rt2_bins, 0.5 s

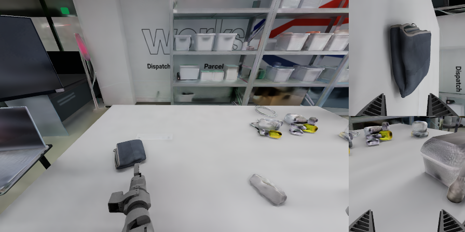R 72 -648 108, 65 -62 -44, -70 -72 -1, 87. L 293 211 78, 89 27 -37, 37 7 93, 56. Base. Camera -119 25 639, 86 0 -50, 0 -100 0

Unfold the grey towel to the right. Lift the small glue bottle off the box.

0 113 88 116 129 130 108 70 131 127 125 120 126 132 136 128 128 128
